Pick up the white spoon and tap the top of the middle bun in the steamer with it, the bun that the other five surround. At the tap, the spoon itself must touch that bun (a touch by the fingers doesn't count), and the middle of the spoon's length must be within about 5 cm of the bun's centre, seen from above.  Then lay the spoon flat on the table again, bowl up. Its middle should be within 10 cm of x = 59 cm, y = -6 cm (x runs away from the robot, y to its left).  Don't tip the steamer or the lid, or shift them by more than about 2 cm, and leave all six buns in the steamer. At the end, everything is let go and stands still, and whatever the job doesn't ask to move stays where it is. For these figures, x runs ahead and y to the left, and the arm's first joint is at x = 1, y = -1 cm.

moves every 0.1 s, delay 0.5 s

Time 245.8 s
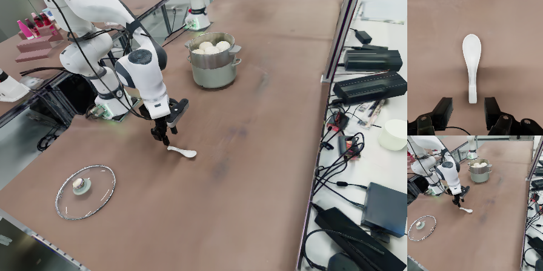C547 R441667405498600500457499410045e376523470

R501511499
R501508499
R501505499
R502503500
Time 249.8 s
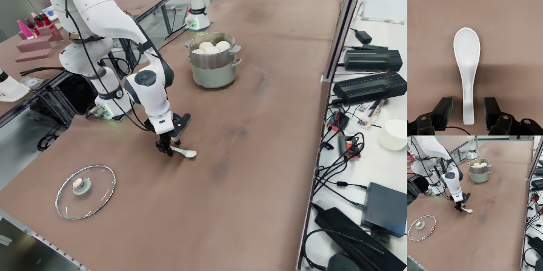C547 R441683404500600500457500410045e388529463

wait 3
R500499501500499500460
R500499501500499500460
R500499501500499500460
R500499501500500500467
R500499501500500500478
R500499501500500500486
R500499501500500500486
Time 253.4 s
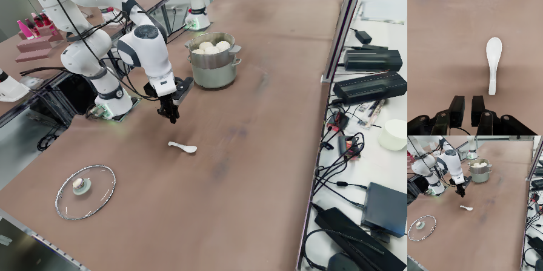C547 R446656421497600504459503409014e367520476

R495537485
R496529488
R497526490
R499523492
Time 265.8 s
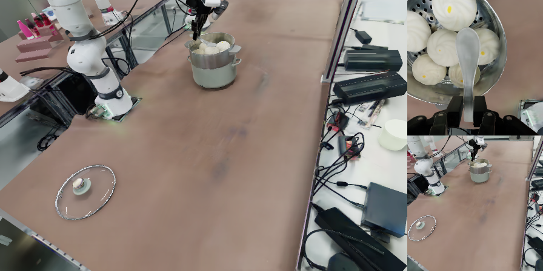C547 R472620526464592518458501409015e384523491

R505492517
R504492516
R504493516
R504493516
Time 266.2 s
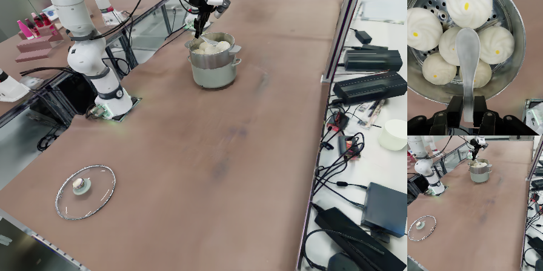C547 R474621533463591517458500409015e387525492

R503492513
R503492511
R502491509
R502491507
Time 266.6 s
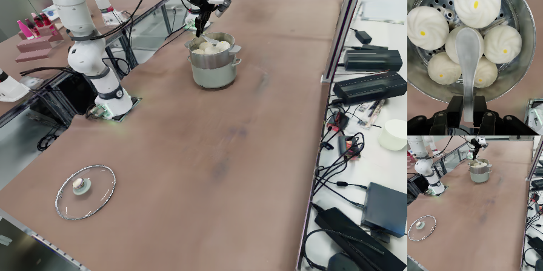C547 R475621536463591517458500409015e389526493

R501491507
R501491507
R501492506
R500495504
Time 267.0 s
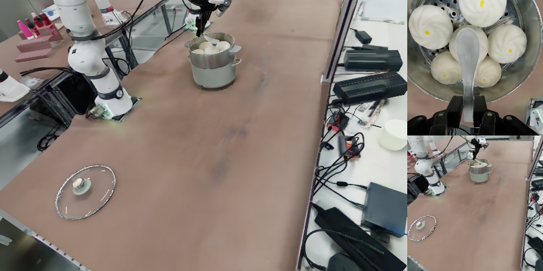C547 R475621537463591517458500409015e390526493

R500498502
hold
hold
R500501498
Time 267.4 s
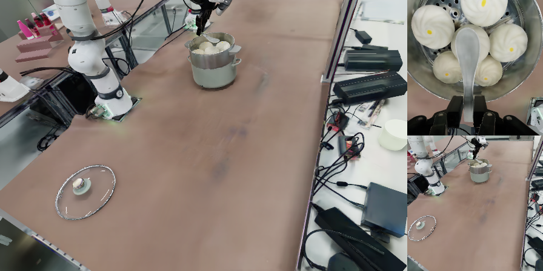C547 R476620539463591517457500410015e390527493

hold
hold
hold
hold
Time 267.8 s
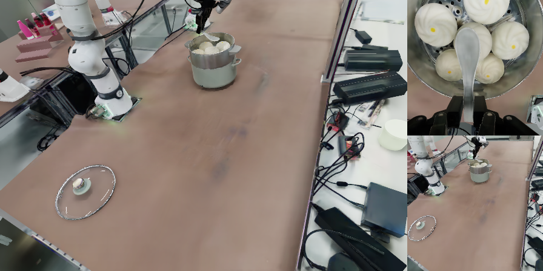C547 R476619540462591517457499410015e391527494

hold
R499507499
R498514498
R498519498
R498522498
R498522498
R497520498
R497518498
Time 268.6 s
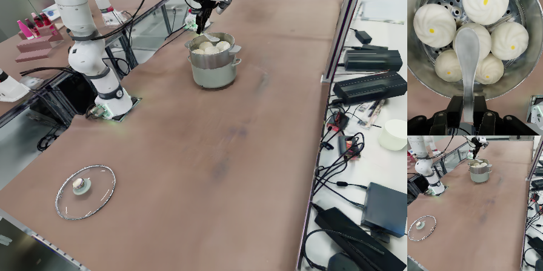C547 R476620539462591517457499410015e392527494

R497516497
R497516497
R498514497
R498512497
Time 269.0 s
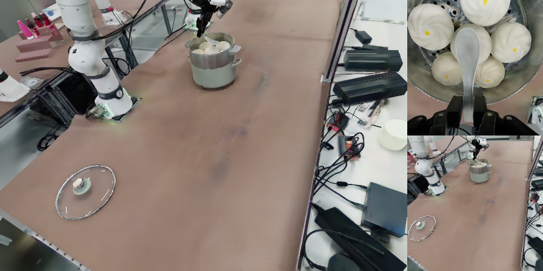C547 R476624539461590517456498410015e393528494

R498509498
R498508498501498498490
R499507498501498498490
R499507498501498498490
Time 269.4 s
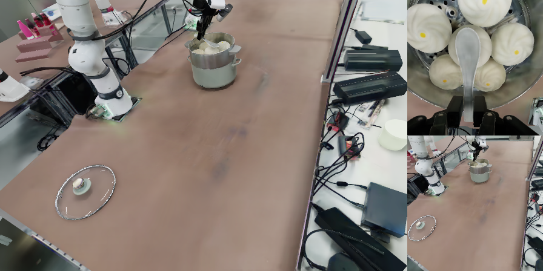C547 R475627539461590517456498410015e393528494

R498505498
R498503498
R498501498
R498499498
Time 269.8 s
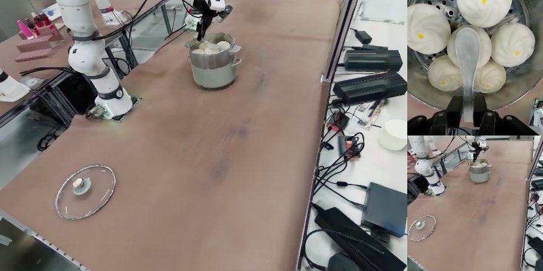C547 R475628539461590517456498410015e393528494

R498499499
R498499499
R498499499
R498499499
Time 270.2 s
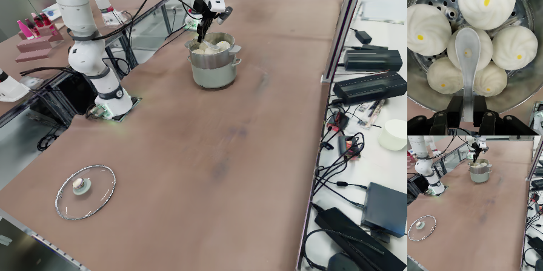C547 R475630539461591517457499410015e393528494

R498499499
hold
hold
hold
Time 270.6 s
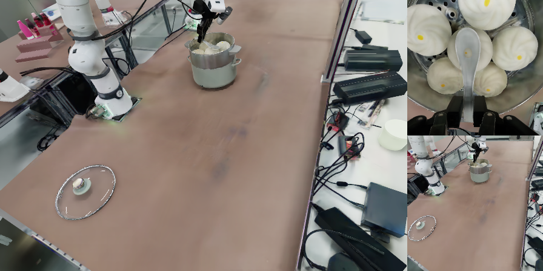C547 R475630539462591517457499410015e393528494

hold
R501478490
R501458481
R500452469
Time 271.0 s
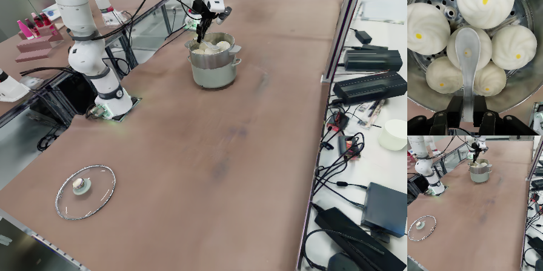C547 R475630539462591517457499410015e392527494

R501453461
R502460458
R502475469
R503485468499499500490
R503490464498499498490
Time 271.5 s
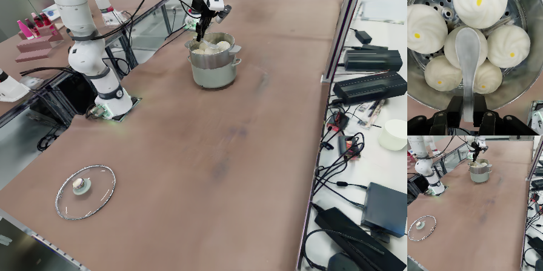C547 R474624535462591517457499410015e389526493

R502491456497499497490
R500493462496499498490
R498495459495499497490
R496498456494498497490
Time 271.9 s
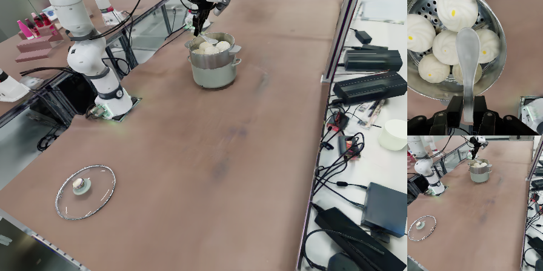C547 R474614524464591519456501410015e385524490

R497501450494498496490
R498501460495498496490
R499504459495499496490
R499507457495499495490
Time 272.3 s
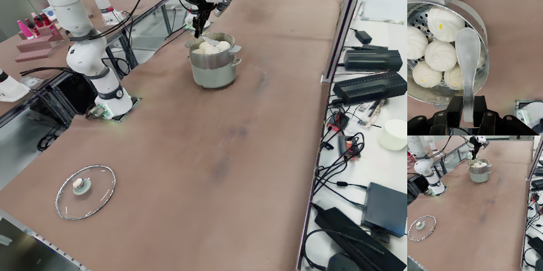C547 R475613515466592520456503410015e383523489

R499509451494499495490
R499507461495499496490
R498509460495499496490
R499511458494499495490
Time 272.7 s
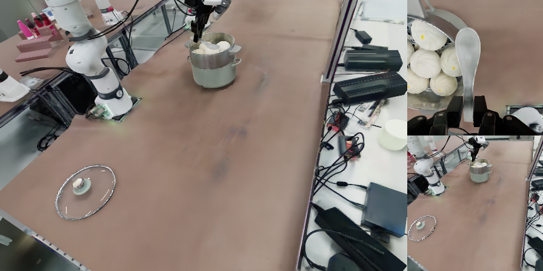C547 R475613502469594517456502410015e379522487

R499514453494498495490
R499510462495498496490
R498511461495499496490
R499513459494499496490
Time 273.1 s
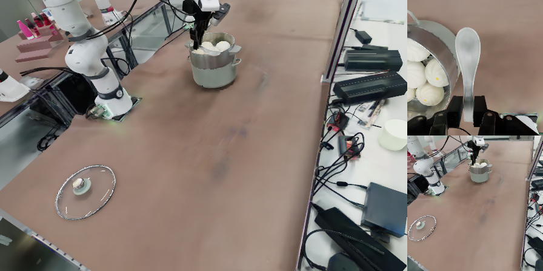C547 R475615492473595516456502410015e377521486

R499516455494499495490
R499512464494498496490
R499514463495498496490
R499516462494498496490
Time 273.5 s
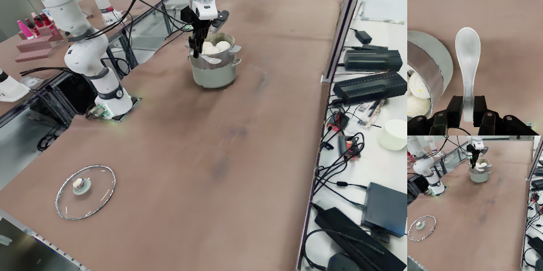C547 R474620481478596514456503410015e375521485

R499519457494498495490
R499514465495499497490
R498516464495499497490
R500517463494498496490
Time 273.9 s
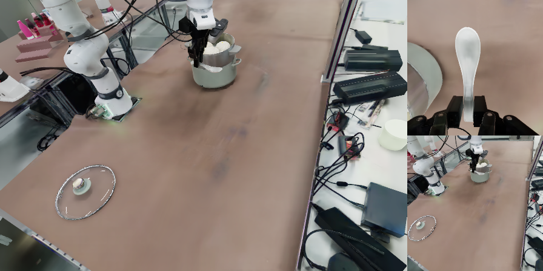C547 R474625471482598512456503410015e373520483

R501522458494498496490
R500517467495498497490
R501520465495498497490
R503522463495498497490
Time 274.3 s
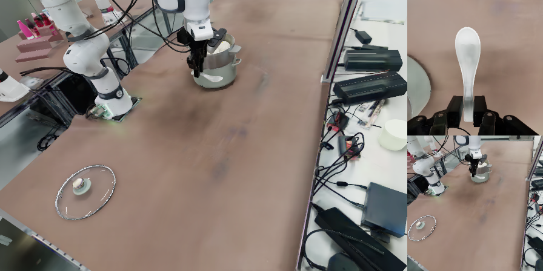C547 R474631460487599510455503411015e373520482

R504527459494498497490
R504523466495498498490
R504527466495498499490
R506530465495498498490
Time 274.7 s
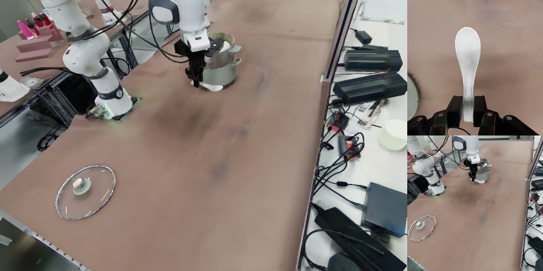C547 R473637451492599507456503410015e373520481

R506534461495498497490
R506527468495498499490
R505530468496498500490
R506532469497498501490
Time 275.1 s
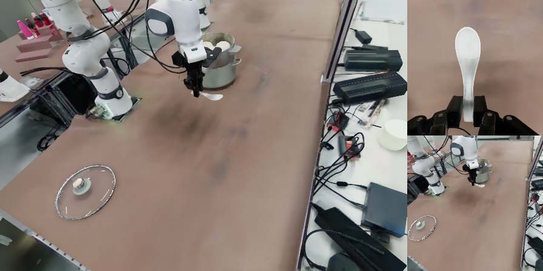C547 R473642443497600505456503410015e374521479

R507537465497498500490
R507531472
R508536474
R509539477
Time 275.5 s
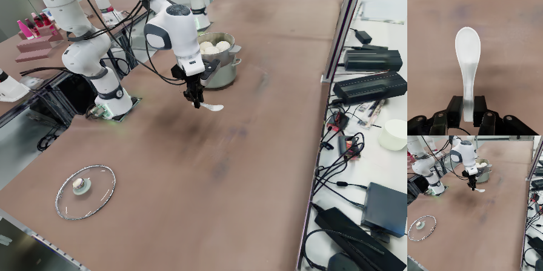C547 R472651433501600502455502411015e378522477

R510541477
R511535480
R512533484
R514530487
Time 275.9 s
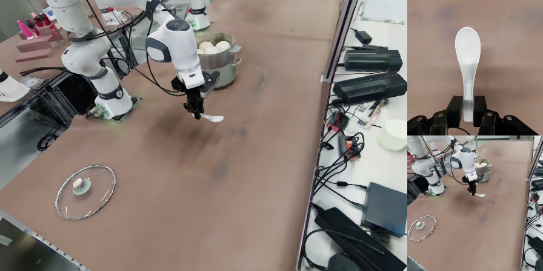C547 R471658426501600500456501410015e382524474

R515527490
R515525491
R515522492
R515519492
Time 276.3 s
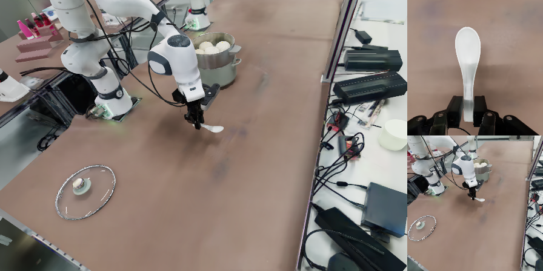C547 R470668421501600499456500410015e388527471

R515517493
R515516493
R515516494
R515516494
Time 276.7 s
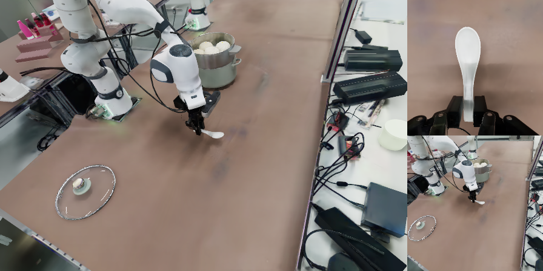C547 R470675420501600499456500410015e393530469

R515514495
R515512496
R515509496
R515508497
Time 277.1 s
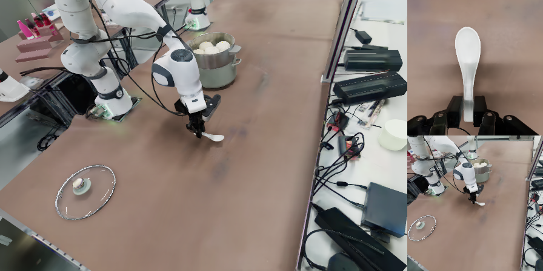C547 R470678419501600499456499410015e395531468

R515507497
R515507497
R514507497
R510505498
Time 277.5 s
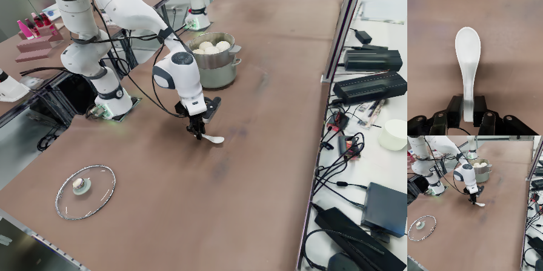C547 R470680418501600499456499410015e396532467

R506503499
hold
R499497501
R498498501
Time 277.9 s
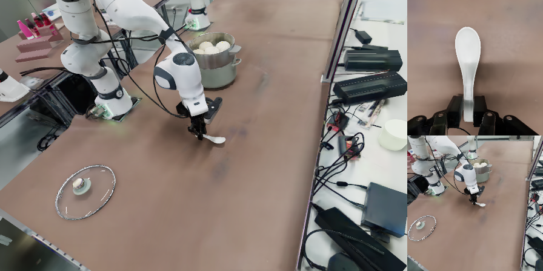C547 R472681418501600499457500410015e398533467

R497498501
R498498501
R498498501
R498498501
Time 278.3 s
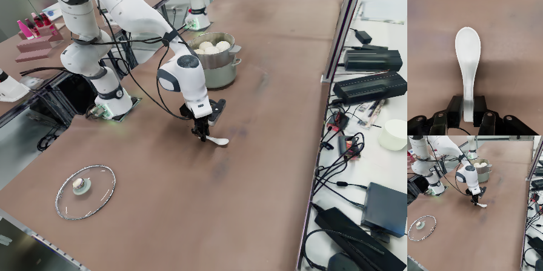C547 R474682417501600499457500410015e400535466

R498498501
R498498501
R498498501
R498498501
R498498501
R498498501
R498498501
R498498501
R498498501
R498498501500500500517
R498499501500500500517
R498499501500500500517
R498500501500500500511
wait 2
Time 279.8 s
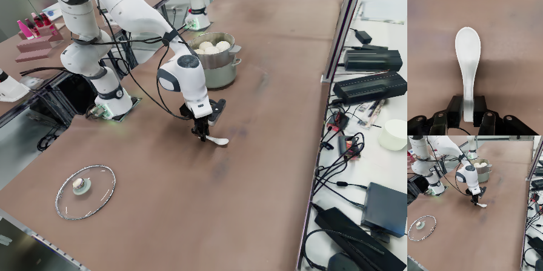C547 R474682417501600500457500410015e399535466

hold
hold
hold
hold
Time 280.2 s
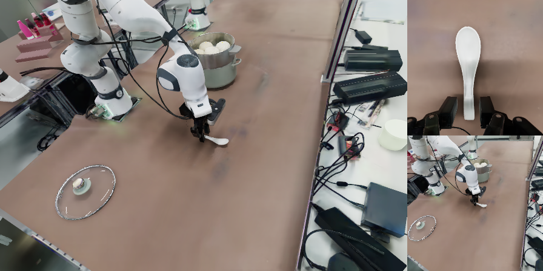C547 R474682417501600500457500410032e399534466

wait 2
R501476499500500500533
R501452499500500500533
R500430499500500500532
R500416499499500501524
R499436498498500501515
R499462497498500502506
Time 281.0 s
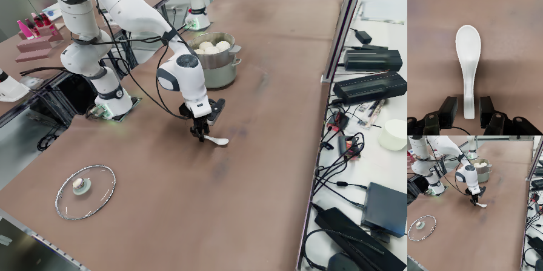C547 R474681418501600500457500410032e398533466

R499488496498501502500
R499504495497501503500
R499509495497501504500
R500508495497501504500
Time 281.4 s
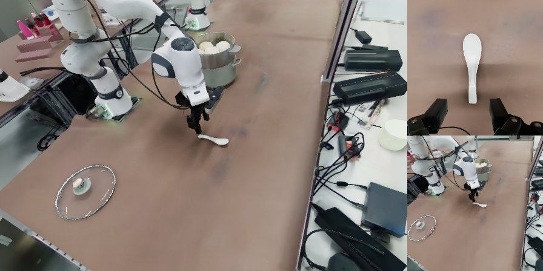C547 R474661418502600502458503409065e389528470

R502507495498501503500
R503505496
R505502496
R505499495
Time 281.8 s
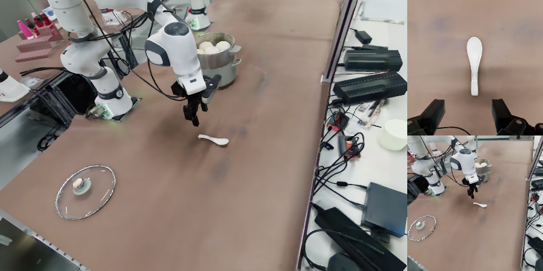C547 R473656418503600502458503409065e384525471

R505498496
R503498498
hold
hold
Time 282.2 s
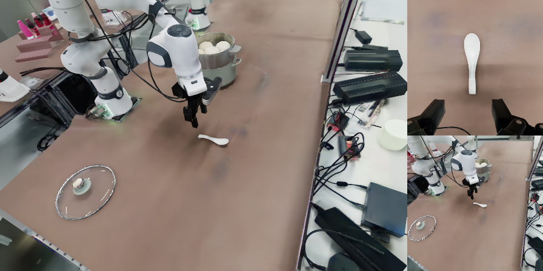C547 R473658418500600500457500410065e385526471

hold
hold
hold
hold
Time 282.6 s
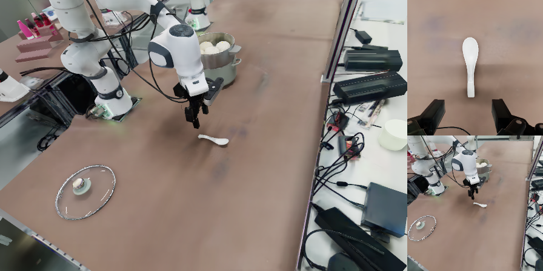C547 R474658417500600500457500410065e386526471

hold
hold
hold
hold
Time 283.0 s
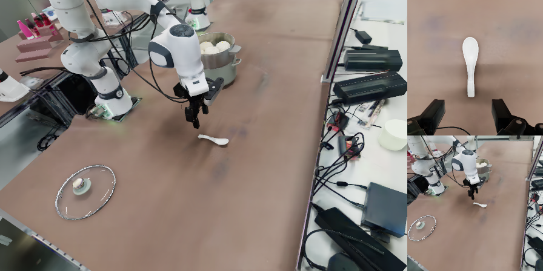C547 R474658417500600500457500410065e387526471

hold
hold
hold
hold
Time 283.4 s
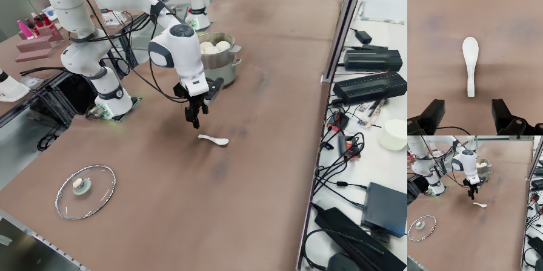C547 R474658417500600500457500410065e387526471

hold
hold
hold
hold
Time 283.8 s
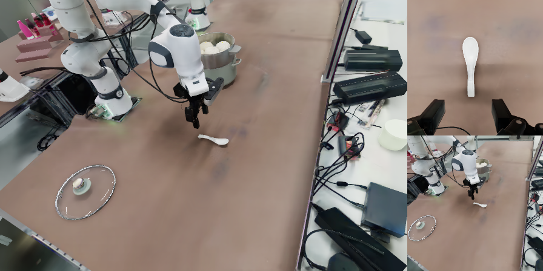C547 R474658417500600500457500410065e387526471

done
